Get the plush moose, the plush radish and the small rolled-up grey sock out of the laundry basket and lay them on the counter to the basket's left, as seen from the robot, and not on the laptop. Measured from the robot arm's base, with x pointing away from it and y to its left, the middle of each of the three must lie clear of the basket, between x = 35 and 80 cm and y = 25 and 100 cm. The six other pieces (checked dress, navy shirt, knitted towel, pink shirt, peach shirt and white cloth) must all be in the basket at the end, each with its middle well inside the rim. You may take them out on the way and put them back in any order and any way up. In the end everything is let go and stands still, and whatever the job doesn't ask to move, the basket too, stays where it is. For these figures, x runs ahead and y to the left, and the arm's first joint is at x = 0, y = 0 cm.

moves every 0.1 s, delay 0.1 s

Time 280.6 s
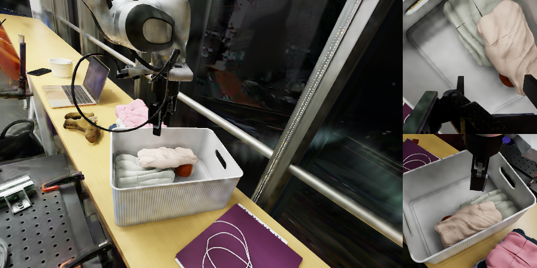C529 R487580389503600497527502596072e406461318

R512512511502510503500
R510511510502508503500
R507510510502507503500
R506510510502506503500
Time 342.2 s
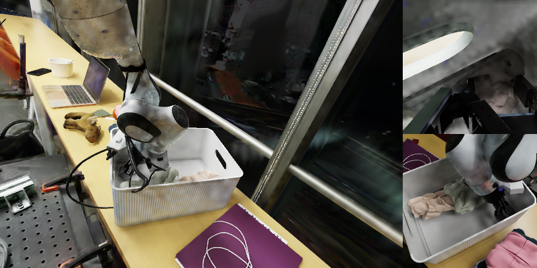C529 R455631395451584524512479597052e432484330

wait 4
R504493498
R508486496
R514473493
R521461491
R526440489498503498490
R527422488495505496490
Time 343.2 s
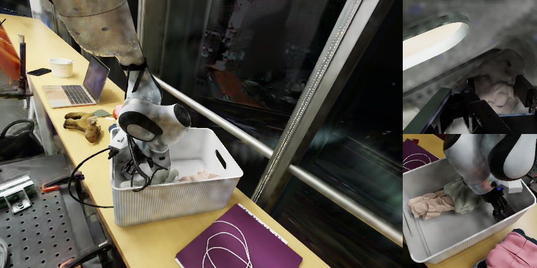C529 R459628395453584525513478597052e430481328

R518431489495504497490
R511425491493507496490
R506423491490509494490
R501439489490508495490
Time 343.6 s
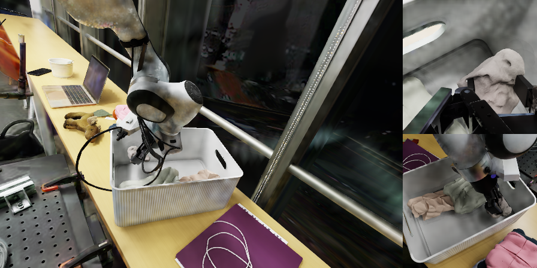C529 R467611396459587526517480596052e425474324

R496455488492505497490
R493472486494503499490
R494484484495502501490
R496488484496502501490
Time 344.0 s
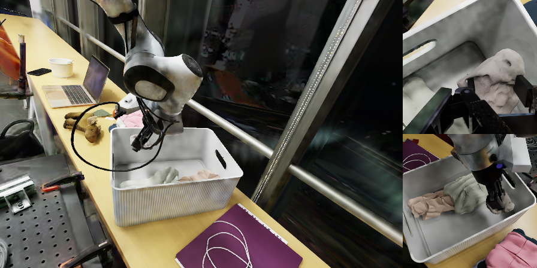C529 R467602396462589524520482596051e419468322

R498488486496502501490
R498487489497501501490
R497487494
R497491498
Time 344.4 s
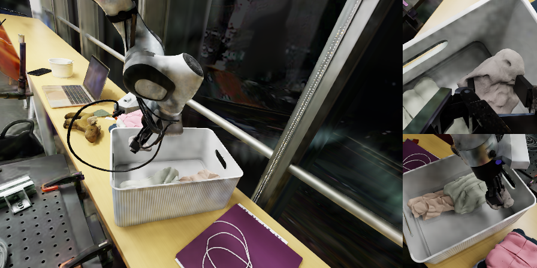C529 R466600393462590522521486597051e418467321

R498496500
hold
R500504500
R501504500
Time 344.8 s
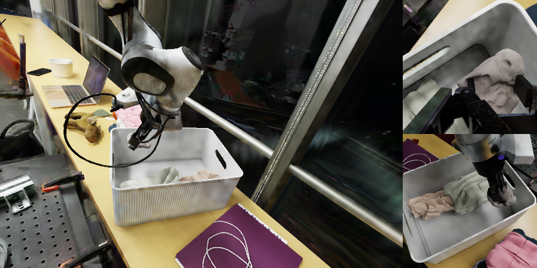C529 R465599393462590521521486597051e417466320

R502503501
R503503502
R503502502
R503502502
R503502502
R503502502
R505481506497504496490
R508459509494508493490
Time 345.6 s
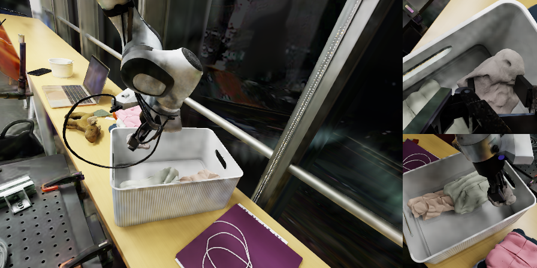C529 R466599392462590521522487597051e415465320

R495444516491513489490
R477435519490516486490
R460447519491515487490
R450464514492513488490
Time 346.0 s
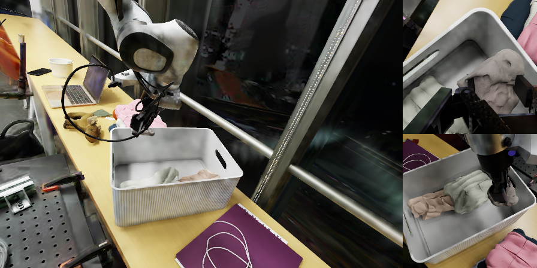C529 R464584400474595515533494594051e408461318

R448481509493512490490
R463493502496509493490
R465498503497509493490
R465499505497509493490
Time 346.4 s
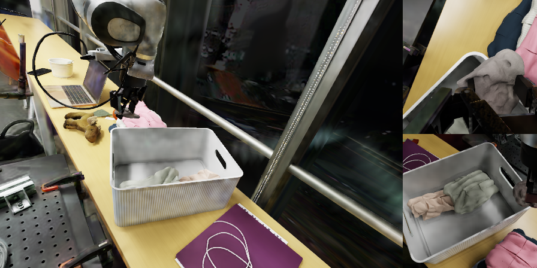C529 R451580404482598510540498591051e399457315

R459499508496509492490
R465497507497507494490
R463498508497508493490
R463501508497509492490
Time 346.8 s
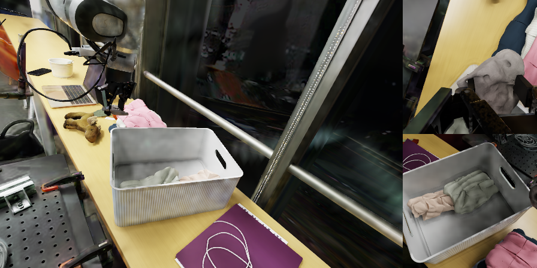C529 R441581408488599506547500588051e395456315

R458504510496510491490
R466503507498507493490
R469511507499506494490
R473520506499506495490
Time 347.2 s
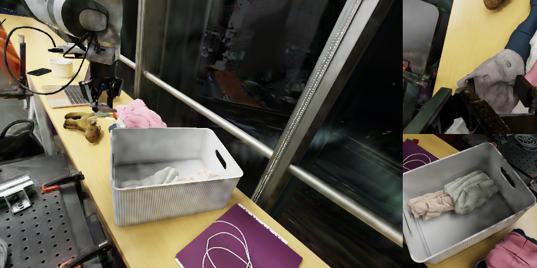C529 R430583411496600501553501585051e393456317

R473530506498506495490
R479526506499505497490
R484533506500503498490
R490538505
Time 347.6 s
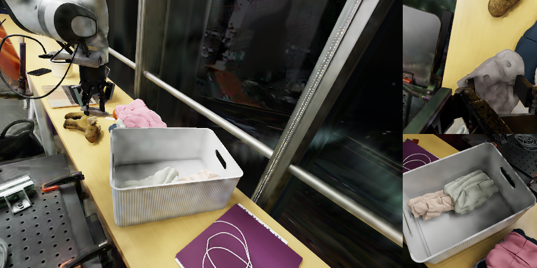C529 R424590412499600498557502582051e393458320

R493545504
R494536503
R495538503
R496540504
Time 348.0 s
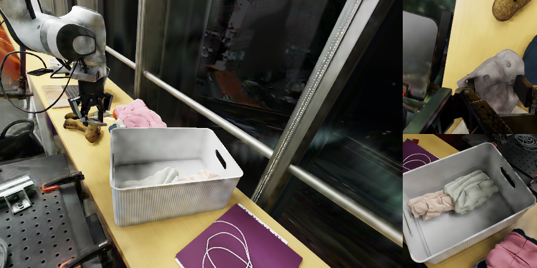C529 R423602412500600498557502582051e396461327

R497544503
R498535503
R498538503
R499536504
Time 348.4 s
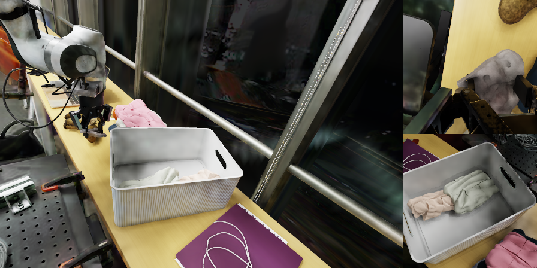C529 R422613412500600498557502582051e399466333

R499535505
R499527506
R499524506
R499520507
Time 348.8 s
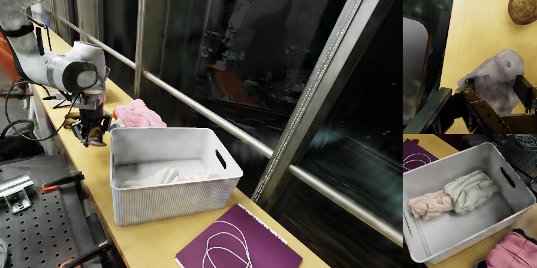C529 R422623412499600498557502582051e402470339

R499518507
R499514506
R499512506
R500511506
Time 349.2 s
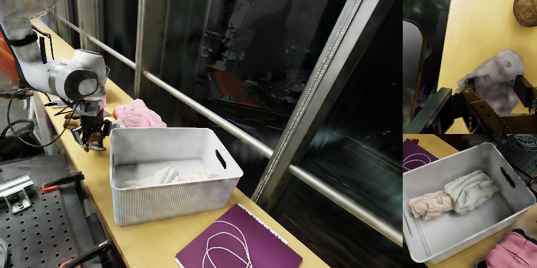C529 R422627412499600498557502582051e403473342

R500510506
R499510506
R499510505
R499509505
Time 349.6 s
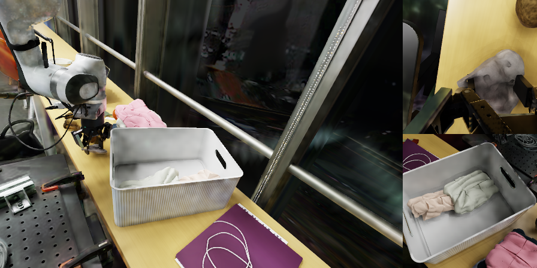C529 R422630412499600498557502582051e403475343

R499506505
R499503505
R499503505
R499503505
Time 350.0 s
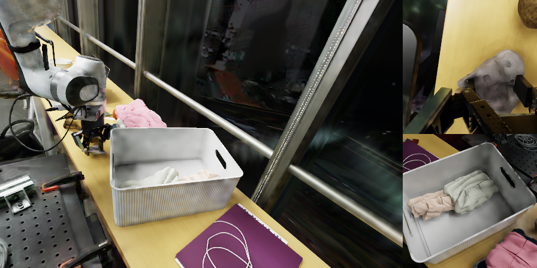C529 R422631412500600498557502582051e404476344

R499503505
R499503504
R499503504
R499502503
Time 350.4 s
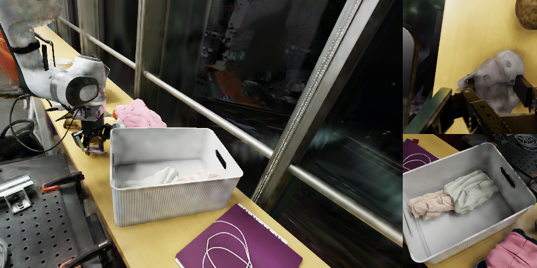C529 R422631413500600499558501582051e403476344

R499502502
R499502502
R499502502
R499502502
R499501502
R499501502
R499501502
R499501502
R499501502
R499501502
R499501502501500501521
R499500502501500501521
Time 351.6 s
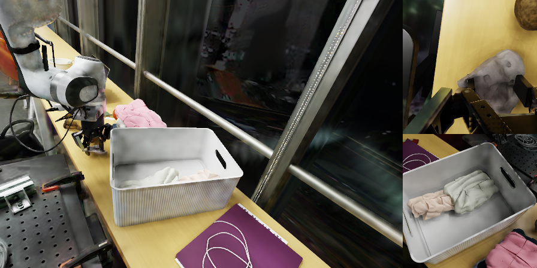C529 R422631413500600499558500582051e404476345

R499500502501500501521
R499499499500500501514
R499489498
R499479498
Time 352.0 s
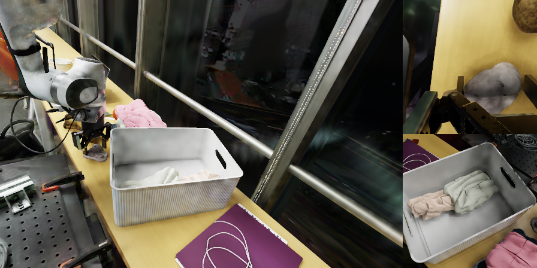C529 R422632414500600501558499582072e404476345

R499461498
R498445495
R497434492498493501500
R497429488497486501500
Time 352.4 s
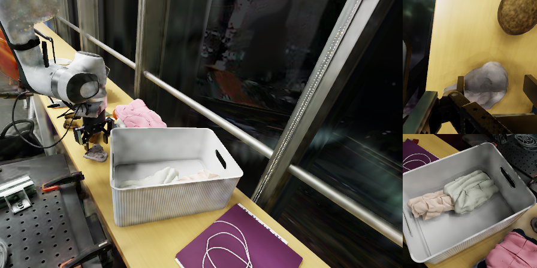C529 R423624417501600502557497582072e402473341

R497430484497479501500
R496434480497475502500
R496438479497473502500
R496441478497472502500
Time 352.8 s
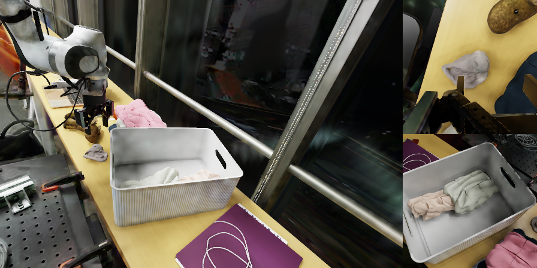C529 R423607419501600502538497592072e399465332

R496442479497472502500
R496443480497472502500
R498446482497472501500
R500448484497472501500
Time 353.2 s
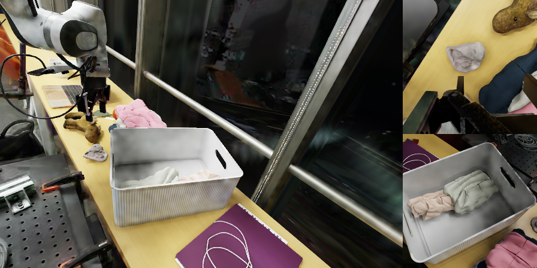C529 R423593418501600502512498599072e395460324

R503453489497472502500
R505456492497472502500
R509461496497471502500
R512465499497471502500
